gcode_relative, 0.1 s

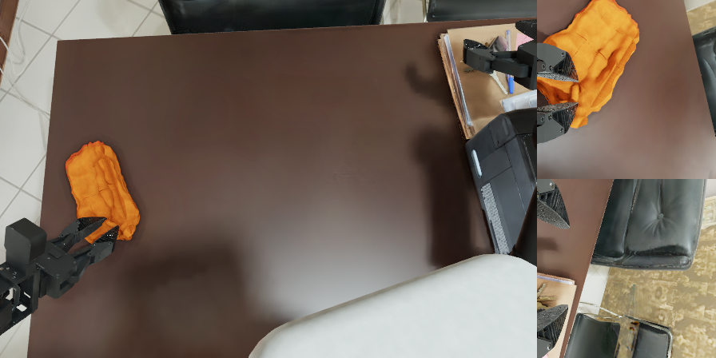R 595 -337 205, 79 20 -58, 27 -96 4, 92. L 335 356 28, 61 -44 -66, -57 -82 1, 25. Camera 154 64 852, 30 -2 -95, -6 -100 0

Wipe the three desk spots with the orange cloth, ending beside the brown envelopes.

T2 G91 G1 X14.1 Y-1.9 Z-0.2 A-0.1 B-0.1 C0.2 S0.0
